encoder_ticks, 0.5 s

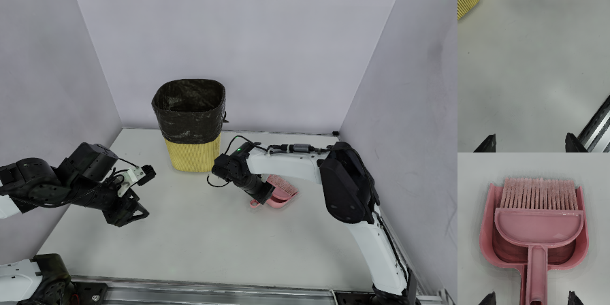R joints 54 131 106 -72 36 101, 323 -120 83, 42 -41 -81, -70 -72 0, 55. L joints -41 53 47 -50 5 7, 176 228 183, 37 -43 -83, -76 -65 0, 60. Camera -161 -12 682, 75 1 -66, 3 -100 2
2665,3535,3253,1230,2453,3193,55,1581,2652,2580,1479,2105,2122,60

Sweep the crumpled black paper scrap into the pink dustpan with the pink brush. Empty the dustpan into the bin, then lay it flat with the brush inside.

2694,3532,3364,1088,2453,3229,56,1581,2652,2580,1479,2105,2122,60
